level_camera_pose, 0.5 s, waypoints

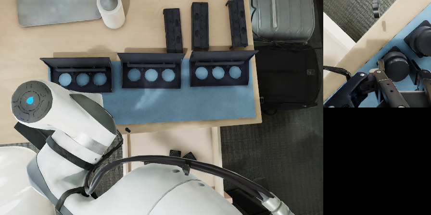R -196 770 34, -2 100 -2, -75 0 66, 41. Camera 793, 4 100 7, 100 -4 0
R451692258498600498425500566041

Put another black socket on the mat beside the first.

R451693259498600498425500567000
